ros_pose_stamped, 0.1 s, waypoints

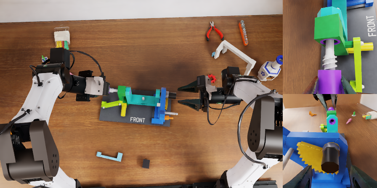R 322 -124 133, 11 98 -17, 99 -11 -4, 45. L 359 149 126, 12 -68 -73, -96 11 -26, 23. Camera 33 35 906, 36 -2 -93, -4 -100 1
right_pose: {position: {x: 0.3224, y: -0.1239, z: 0.1333}, orientation: {x: -0.578, y: -0.499, z: -0.473, w: 0.440}}
right_gripper: {position: 0.0451}
left_pose: {position: {x: 0.3587, y: 0.1489, z: 0.1261}, orientation: {x: 0.582, y: -0.724, z: 0.325, w: 0.177}}
left_gripper: {position: 0.0234}

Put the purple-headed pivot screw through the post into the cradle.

right_pose: {position: {x: 0.3224, y: -0.1236, z: 0.1329}, orientation: {x: -0.579, y: -0.497, z: -0.472, w: 0.440}}
right_gripper: {position: 0.0455}
left_pose: {position: {x: 0.3581, y: 0.1474, z: 0.1261}, orientation: {x: 0.588, y: -0.722, z: 0.320, w: 0.179}}
left_gripper: {position: 0.0104}
